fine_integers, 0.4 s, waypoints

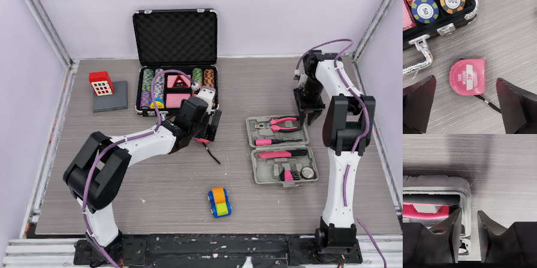R 422 -316 34, -4 0 -100, 6 -100 -1, 19. L 388 39 79, 71 -29 -64, -37 -93 0, 76. Camera -156 19 971, 49 2 -87, 0 -100 -2
42235,-31558,3358,-31349,-899,674,1938,38753,3861,7917,26578,-5134,12489,7601

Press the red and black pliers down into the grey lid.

42693,-31395,2975,-31373,-869,-27,2032,38974,3725,3137,26610,-5317,12457,7628
